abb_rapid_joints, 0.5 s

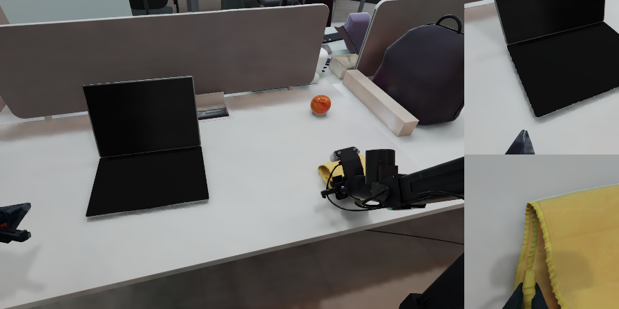R joints -15 92 36 13 -14 -14, 385 -370 25, 73 4 -69, 6 -100 1, 9. L joints 28 73 46 -10 47 29, 362 351 176, 81 -39 -44, -42 -91 2, 0. Camera -31 31 605, 71 -17 -68, -24 -97 0
T_ROB_R: MoveAbsJ [-15.4,92.4,36.0,13.3,-13.9,-13.5], vmax, fine, tool0;
T_ROB_R: g_MoveTo 9.4;
T_ROB_L: MoveAbsJ [28.0,72.8,46.4,-10.5,46.8,28.9], vmax, fine, tool0;
T_ROB_L: g_MoveTo 0.0;

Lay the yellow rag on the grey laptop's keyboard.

T_ROB_R: MoveAbsJ [6.7,89.3,45.4,2.8,1.3,0.8], vmax, fine, tool0;
T_ROB_R: g_MoveTo 0.0;
